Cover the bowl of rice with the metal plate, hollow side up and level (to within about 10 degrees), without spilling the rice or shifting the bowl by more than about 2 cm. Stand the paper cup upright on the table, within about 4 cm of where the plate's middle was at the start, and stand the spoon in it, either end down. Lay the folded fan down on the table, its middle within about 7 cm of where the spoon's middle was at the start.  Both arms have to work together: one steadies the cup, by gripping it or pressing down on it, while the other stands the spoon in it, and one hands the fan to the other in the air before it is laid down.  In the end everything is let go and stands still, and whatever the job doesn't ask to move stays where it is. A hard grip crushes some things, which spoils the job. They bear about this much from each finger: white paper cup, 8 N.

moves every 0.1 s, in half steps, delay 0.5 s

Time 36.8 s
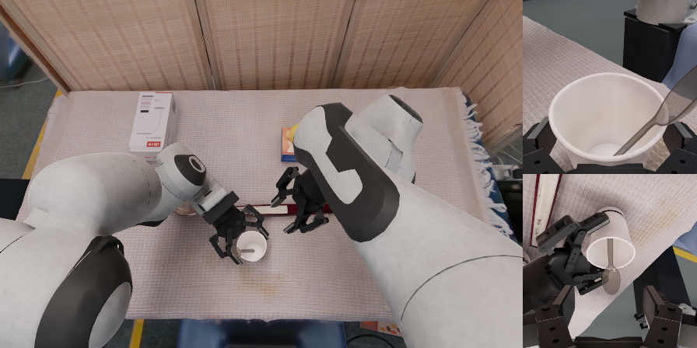C566 R509664299453585477541498409055e538555208 L491704287564541435428500430085e436582257

R510506499501500490500 L492440528519448557500
R508510498498500494500 L509456527519446557467
R506510498 L516474535519446557467
R506510498 L514510539519444555470
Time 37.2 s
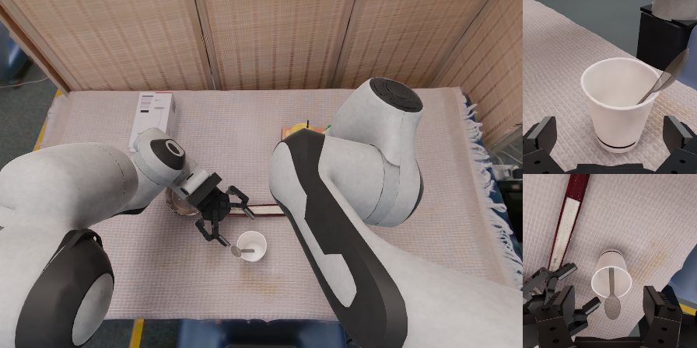C566 R515655300475596491538501408055e541553195 L481698301568550446439497421085e432577253

R504508498 L508540540519444555485
R504508500 L500558530515450551500
R502506502 L495562520514456545500
R500504502 L493552512510468537500
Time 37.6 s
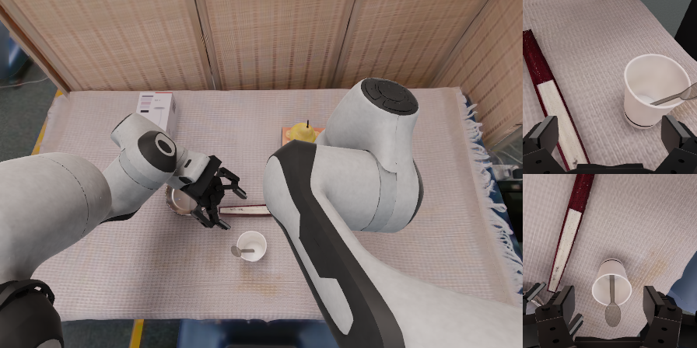C566 R516655300478597492538502408055e541552193 L482690310563572471465493407067e431567241

R500504502 L491544510508476531500
R498504502 L489530509505484520500
R498504502 L489520509505492514500
R500504504 L490512507503496510500
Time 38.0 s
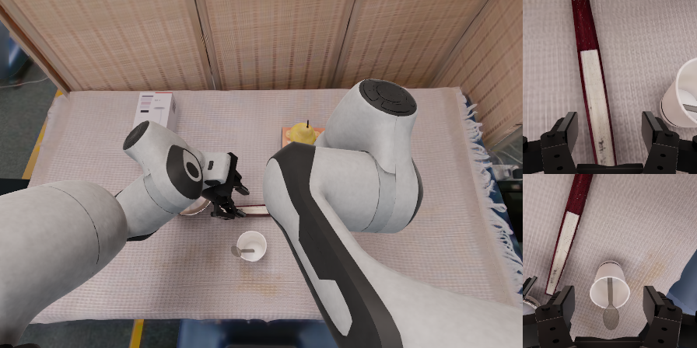C566 R516656300479597492538501408055e541552193 L484695315549587493493496400052e434563234

L490510505503498510500
R502500504 L492508506502498508500
R502498504 L492508504502498508500
R502496504 L494508504502498508500
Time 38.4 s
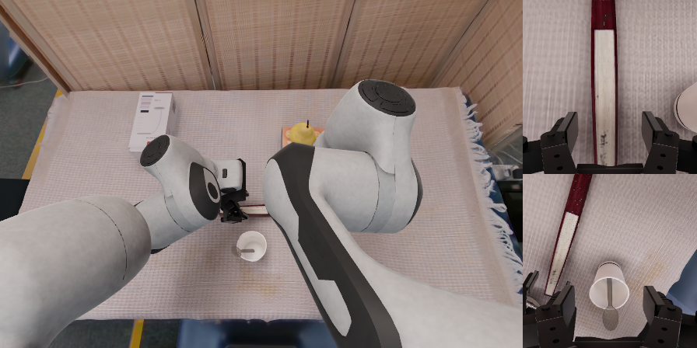C566 R516656300479597492538500408055e541552193 L484699316541591500503498400052e437564233

R500496504 L498508502
R500496504 L500506500
R500496504
hold
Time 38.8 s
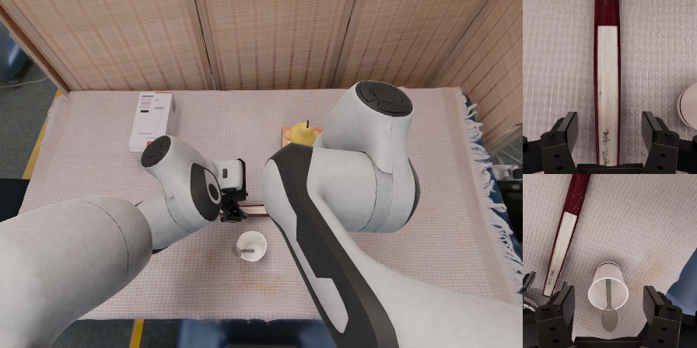C566 R516657300479597491538500408055e541553193 L484699317540592501504499400052e437564233

hold
hold
hold
hold
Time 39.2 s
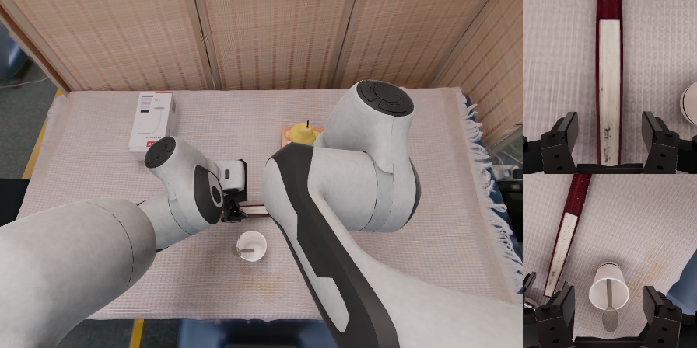C566 R516656300479597492538500407055e541553193 L484700317537593501504500400052e438564233

hold
L506512500
L512526501
L520550501
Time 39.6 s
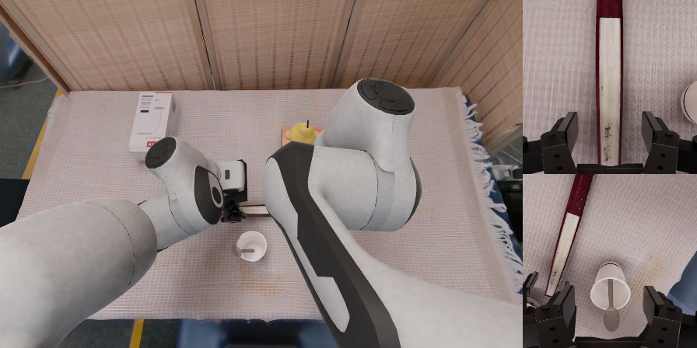C566 R516656300479598492538500407055e541553193 L483700317537593502505500400052e439565234

L530570504
L534566508
L531556514502502494500
L527540518502502492500
L521528519502500492500
L519516519502500492500
L517512519503500490500
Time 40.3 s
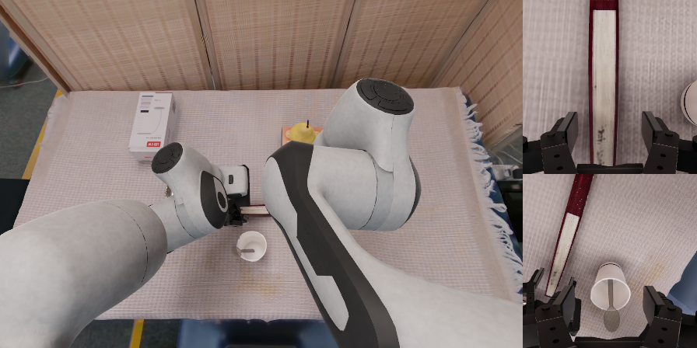C566 R516656300479598492538500407055e541553194 L485707315534594501505499400052e441567236

L515506517503500490500
L513504515503500490500
L513504515502500492500
L513502515504500492500
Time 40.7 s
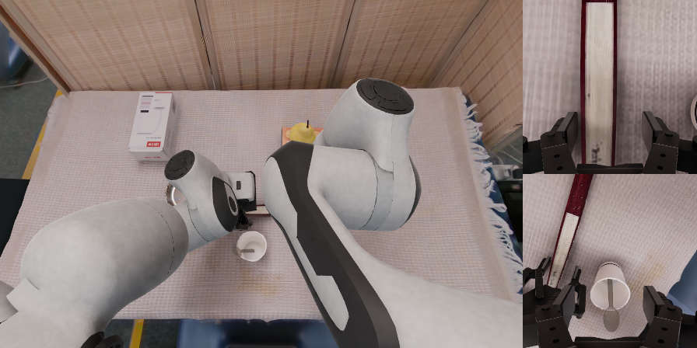C566 R516656300479597491538500408055e541553194 L486713315534594500504499400052e444571239

L513502515504500492500
L511504513502502492500
L506504508
L502502504
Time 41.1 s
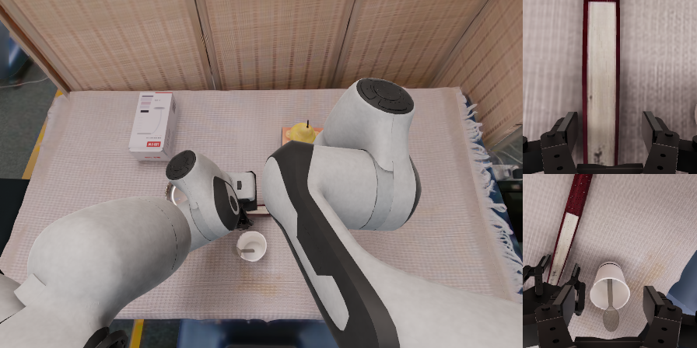C566 R516656300479597491538500408055e541553194 L487713315534594500505498400052e445571240

L502500500
L504498498
L504496496
L502498496
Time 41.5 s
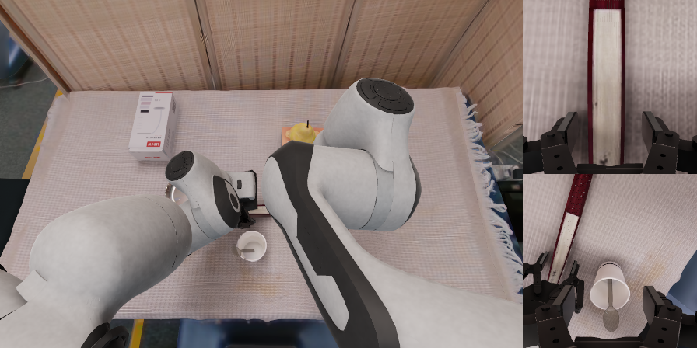C566 R516656300479597491538500408055e541553194 L488714317537593502504500400052e445572241

L500498496
L500498496
L500498496
hold
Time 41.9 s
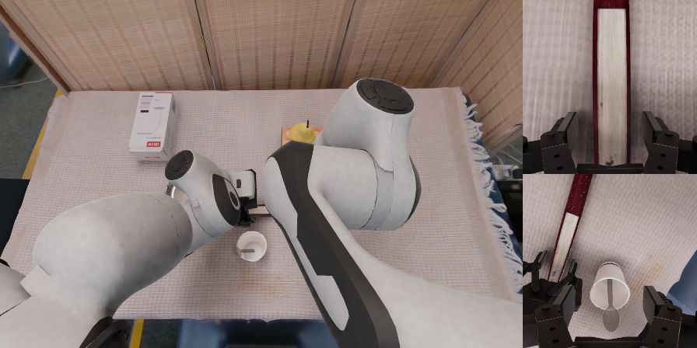C566 R516656300479597491538500408055e541553194 L488714317537593502504500400052e445572242

hold
hold
hold
L498498500500500500460
L498498500500500500460
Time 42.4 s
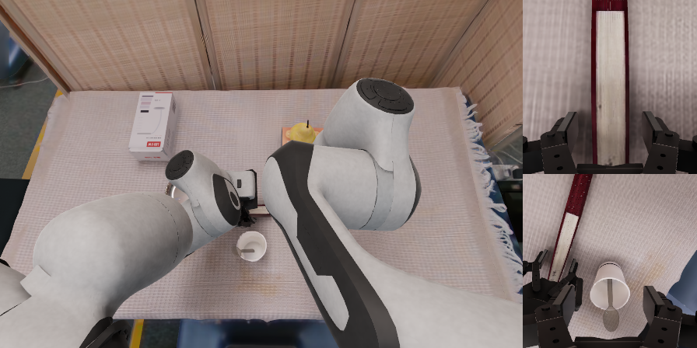C566 R516656300479597491538500408055e541553194 L489714317538593501504500400052e445572242

L498498500500500502460
L498498500500500502466
L498498500500500502473
L498498498500500500473
L500498498500500500473
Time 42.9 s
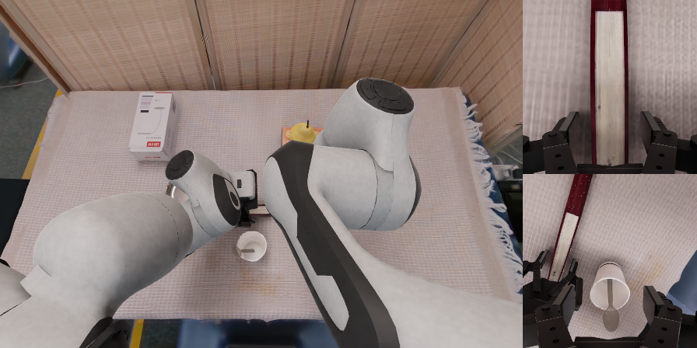C566 R516656300479597491538500408055e541553194 L489714317538593501504500400034e445572242

hold
hold
hold
hold
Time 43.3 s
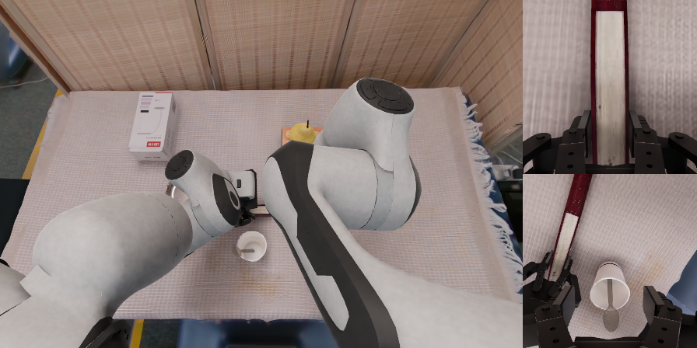C566 R516656300479597491538500408055e541553194 L488714317538593501504500400027e444572241

L500468498
L500438498
L498388494500492502490
L495348484500484502490
L490328455500474502490
L486324427498468500490
L480350383498464500490
L474376352498462500490
L472410346500466502490
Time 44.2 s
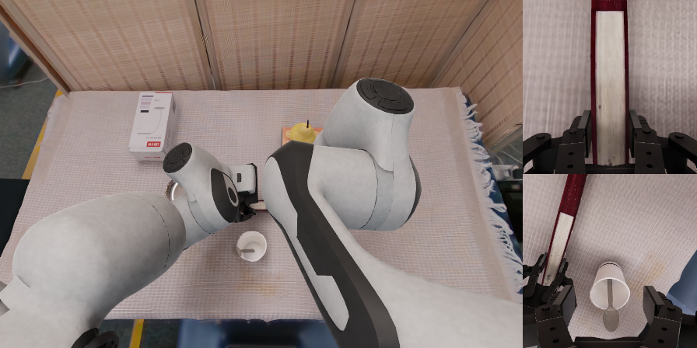C566 R516656300479597491538500408055e541553194 L490703320538593503506500400027e440567235

L472434356502470502490
L476454389506476500490
L478466419506480500490
L480480459508486502490
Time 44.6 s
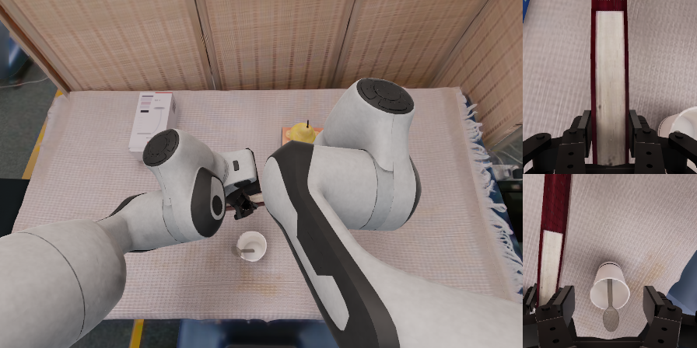C566 R516656300479597491538500408055e541553194 L490679309537593507523499403027e427557218

L483490485508492504490
L486496503508494504490
L489498509508496504490
L489500511508496504490
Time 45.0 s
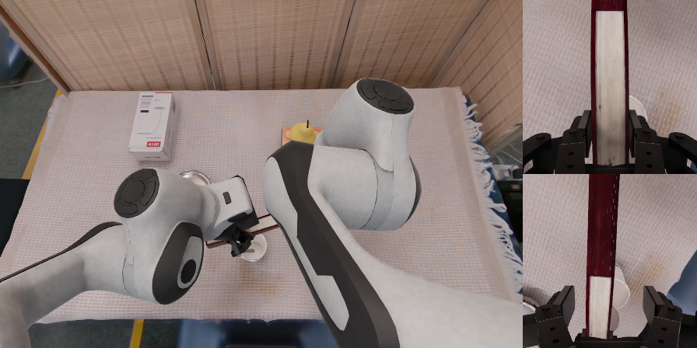C566 R516656300479597491538500408055e541553194 L488670290536593510535496406027e413552203

L491500510508496504490
L494500508506496502490
L496500504
hold
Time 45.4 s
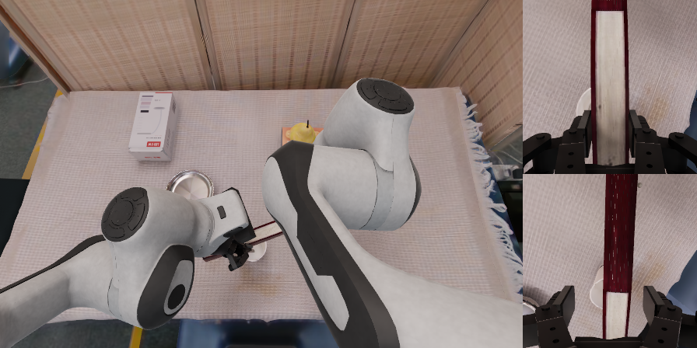C566 R516656300479597491538500408055e541553194 L487669287536593510536496407027e409552198

hold
hold
hold
hold
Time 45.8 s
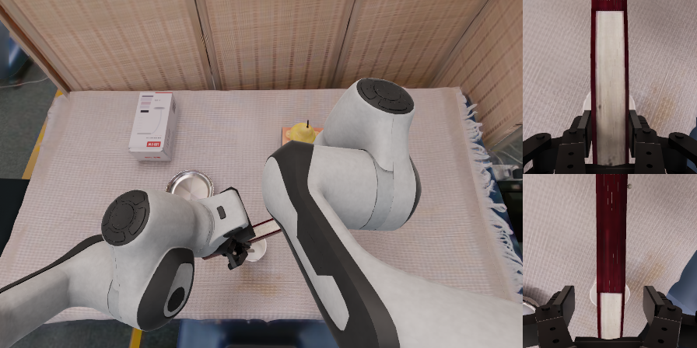C566 R516656300479597491538500408055e541553194 L486669288535593514538499408027e409552197

R498514498
R496528498
R490552495
R486572495
R484572497
R482562497
R482546499
R482534501
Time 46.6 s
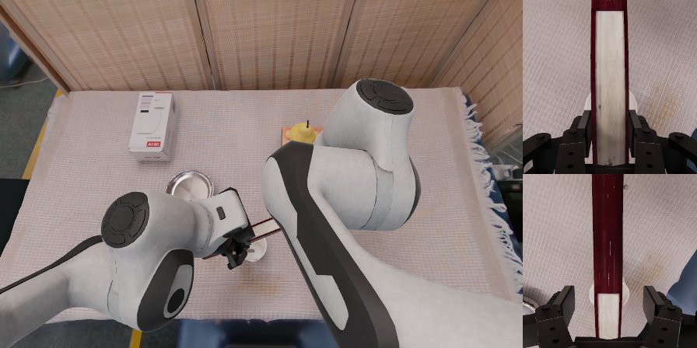C566 R516657300480597491538499408055e540553195 L486669288535593514538500408027e409552197

R484524501
R484522501
R486518499
R486516499
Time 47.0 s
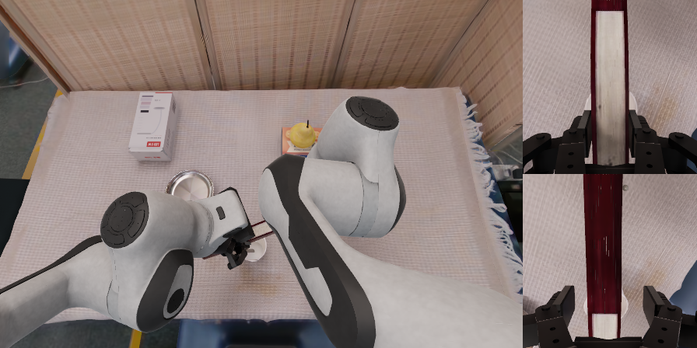C566 R516666299481598490539498408055e539553198 L486669288535593514538500408027e409552197

R488514499
R488512501
R488512501
R490510499
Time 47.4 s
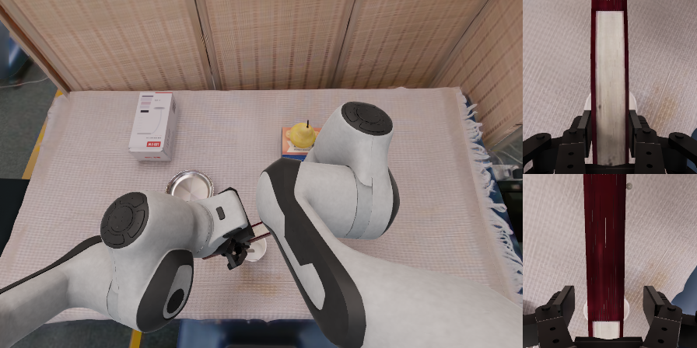C566 R515668299481598490539498408055e539553199 L486669288535593514538500408027e409552197

R492508500
R496504500
hold
hold
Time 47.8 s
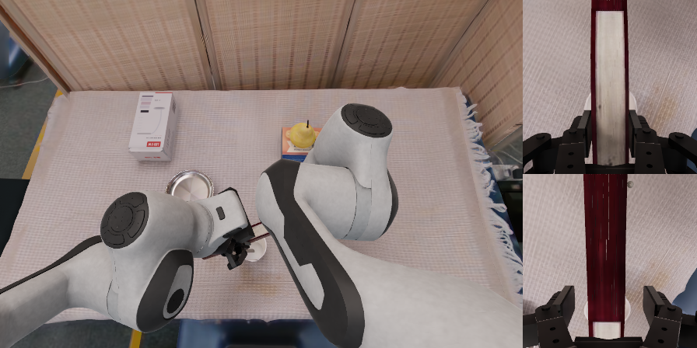C566 R515668299480598491539499408055e539553199 L486669288535593514538500408027e409552197

hold
R502498500500498500460
R502498500500498500460
R502498500500500500460
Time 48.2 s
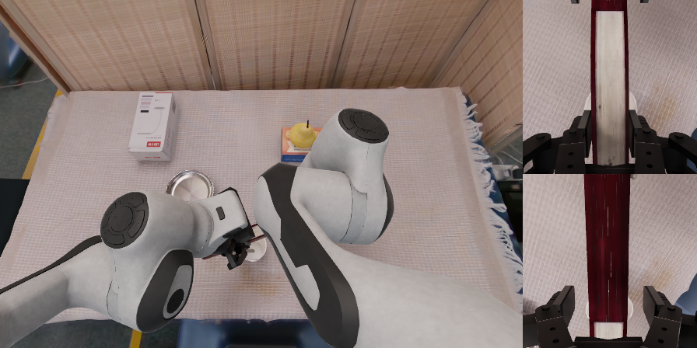C566 R514670299479597491538500408055e538553199 L486669288535593514538500408027e409552197

R502498500500500500460
R502498500500500500471
R502498500500500500470
R502498500500500500470
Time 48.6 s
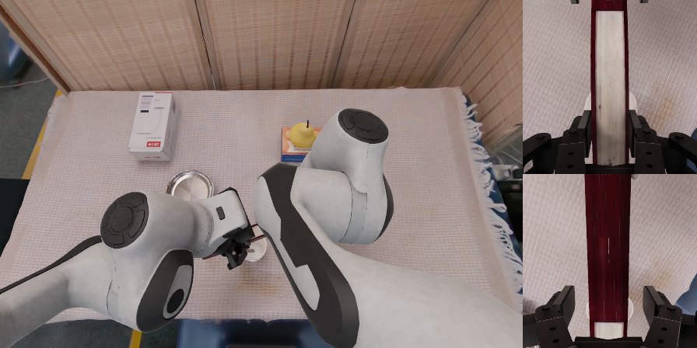C566 R514670299479597491539500408041e538553199 L486669288535593514538500408027e409552197

hold
hold
hold
hold
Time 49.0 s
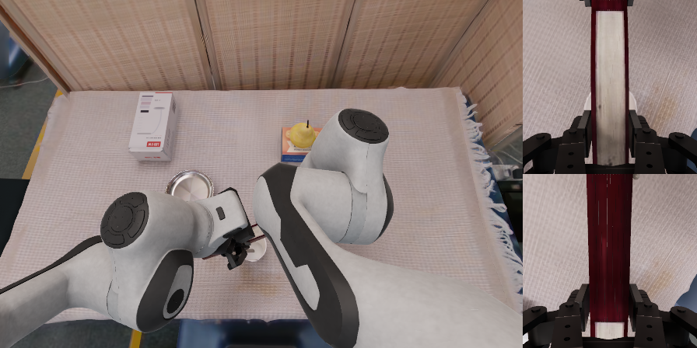C566 R514670299479597492539500408030e538553199 L486669288535593514538500408027e409552197

hold
hold
L500500500500500500533
L500500500500500500533
L500500500500500500533
L500500500500500500523
L500502498500500500510
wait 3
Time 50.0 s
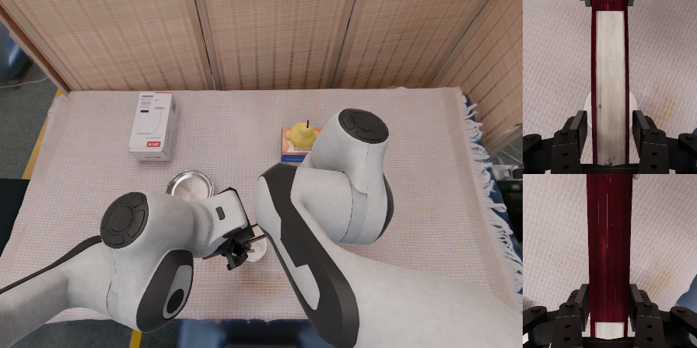C566 R514670299479597492539500408030e538553199 L486669288535593514538500408050e409552197

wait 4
L492474498
L480448493
L445416483
L409392477
R496502468500502500490 L371392471
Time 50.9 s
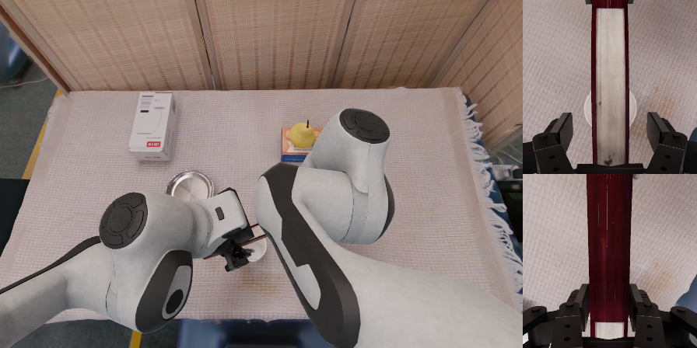C566 R514670299479597492539500408030e538553199 L486669288535593514538500408060e407553195

R496504436500506500490 L348402464
R492520383500512500490 L352428462
R491534339500518500490 L366448463
R493576337502522498490 L397468472
R498612352504524498490 L421480482504504502500
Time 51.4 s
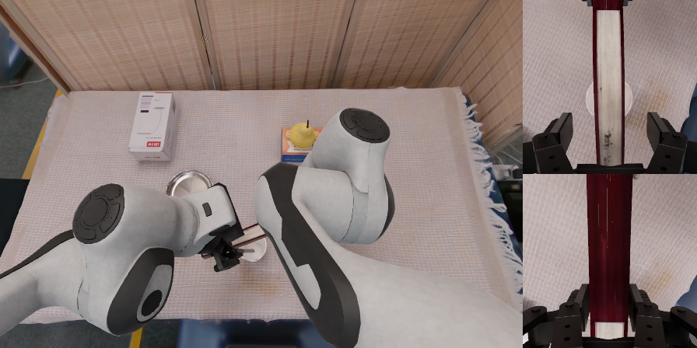C566 R514670299479597492539500408030e539553197 L478657286535593513538498407060e400555185

R502650396506524498490 L450490491504504504500
R502676436504526498490 L470496498502504504500
R502666468502518498490 L482500503502504506500
R507654490498510494490 L484502503502504506500
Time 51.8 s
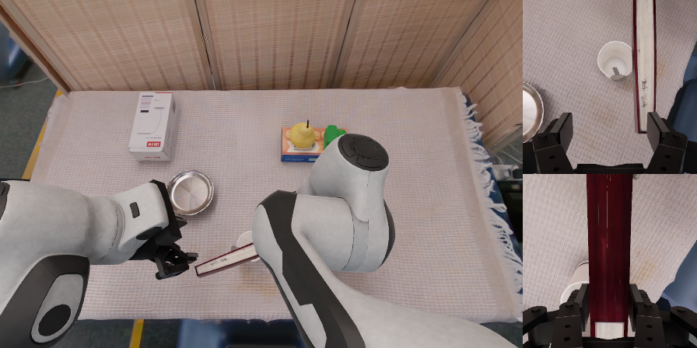C566 R512674283478597490535498406030e541552191 L458647281536592514540498408060e390562167

R512624503496506492490 L484502505502504506500
R511598511496504492490 L484502505502504504500
R509566517498502492490 L486500505
R505544516 L490500505
